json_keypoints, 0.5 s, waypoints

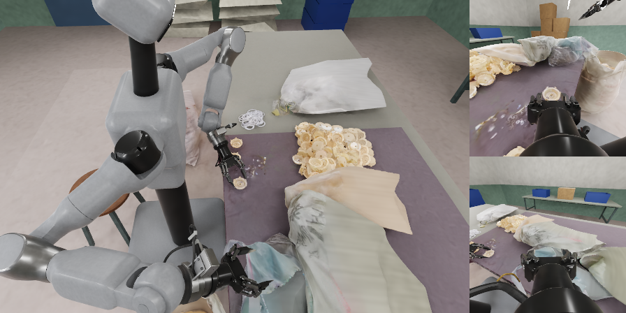R 306 -444 254, 76 33 -56, 40 -92 2, 88. L 285 -8 33, 40 -75 -53, -88 -47 0, 58. Camera 216 -725 991, 4 67 -74, 100 -6 0
{"right": {"points": [214.7, -483.3, 321.0, 284.8, -394.9, 253.4, 328.1, -493.6, 255.2]}, "left": {"points": [236.2, 81.6, 96.1, 250.4, -26.5, 32.7, 319.0, 10.5, 32.8]}}

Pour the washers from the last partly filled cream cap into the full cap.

{"left": {"points": [247.6, 89.3, 108.3, 251.6, -13.7, 38.1, 314.8, 10.6, 38.8]}}
